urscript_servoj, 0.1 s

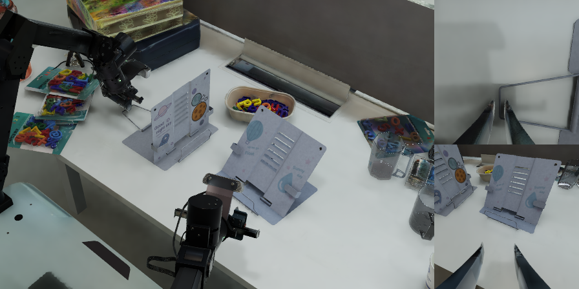R joints 29 33 16 -8 8 3, 249 -193 124, 85 30 -43, 33 -94 0, 39. L joints 2 117 82 -38 1 3, 440 299 13, 27 -2 -96, -4 -100 1, 15. Camera -370 -648 1054, 57 44 -70, 62 -79 1
servoj([0.4977, 0.5695, 0.2779, -0.1359, 0.1393, 0.0599]) # right
rq_move(143) # right
servoj([0.0376, 2.0457, 1.4391, -0.6670, 0.0155, 0.0546]) # left
rq_move(212) # left

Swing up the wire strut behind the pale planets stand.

rq_move(139) # right
servoj([0.0361, 2.0538, 1.4288, -0.6589, 0.0017, 0.0472]) # left
rq_move(231) # left
